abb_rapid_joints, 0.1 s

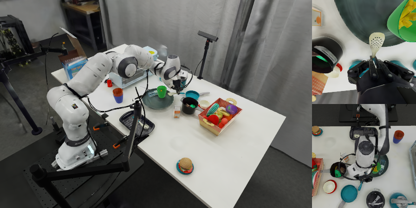R joints 0 59 -6 -71 2 143 15, 798 -69 44, 20 -7 -98, 33 95 -1, 11. Camera -199 -748 977, 55 51 -66, 68 -73 0
MoveAbsJ [-0.2,59.3,-5.8,-70.9,1.8,142.9,15.1], vmax, fine, tool0;
g_MoveTo 10.9;

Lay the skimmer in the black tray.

MoveAbsJ [0.4,51.1,-6.2,-77.7,1.6,140.9,14.9], vmax, fine, tool0;
g_MoveTo 0.1;
